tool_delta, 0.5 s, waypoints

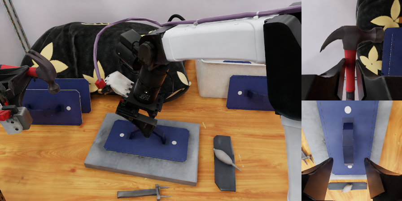R -15 457 419, -30 95 5, 20 1 98, 65. L -306 312 449, 69 1 73, 1 100 -2, 22. Camera 549, -1 67 75, 100 2 0

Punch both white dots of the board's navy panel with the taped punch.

R346489452495460561501 L500500500500500500478
